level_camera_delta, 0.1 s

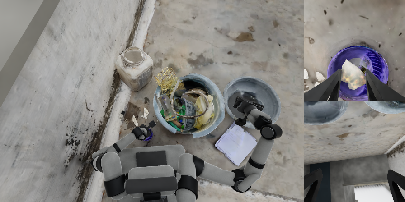R 511 881 337, 18 64 75, -93 -13 34, 89. L -47 1336 255, 23 96 18, 61 0 -80, 35. Camera 1404, -1 93 36, 100 1 0

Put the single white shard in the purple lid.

R500500500500500500501 L506501497501502500497
